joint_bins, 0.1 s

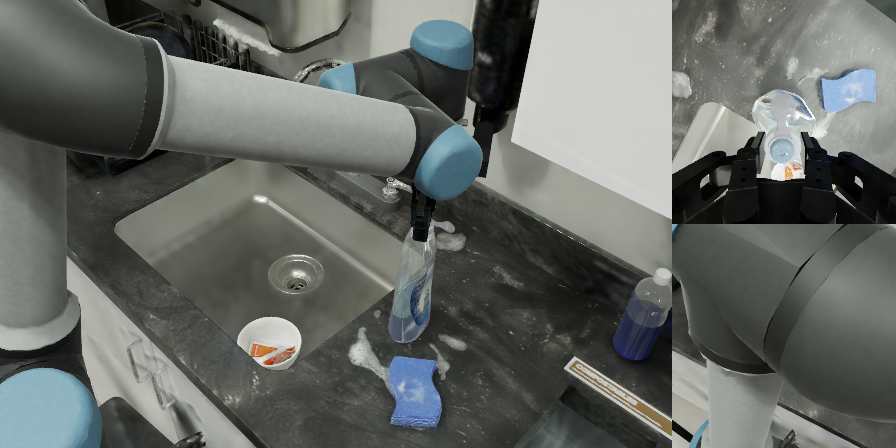R joints -198 -76 102 -116 -90 42, 570 -48 237, 0 0 -100, -87 -50 0, 31. Camera -64 -488 903, 54 52 -66, 70 -71 0

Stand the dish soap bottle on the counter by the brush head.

128 128 128 128 128 128 173
